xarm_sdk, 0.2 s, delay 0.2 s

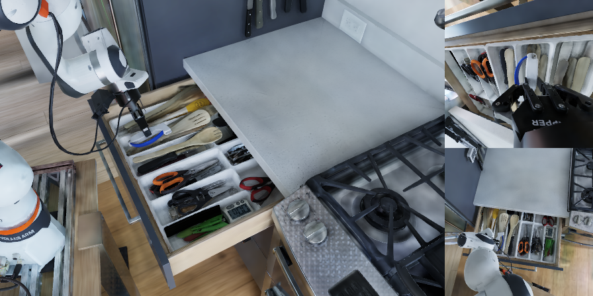R 310 312 -77, 25 -28 -93, -19 92 -33, 29. Camera 376 -559 798, 14 64 -75, 98 -21 0
arm.set_servo_cartesian([309.8, 312.4, -76.6, -160.3, 10.5, -164.9])
arm.set_gripper_position(279)

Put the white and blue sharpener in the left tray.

arm.set_servo_cartesian([306.4, 313.8, -93.7, -160.8, 11.3, -163.9])
arm.set_gripper_position(3)
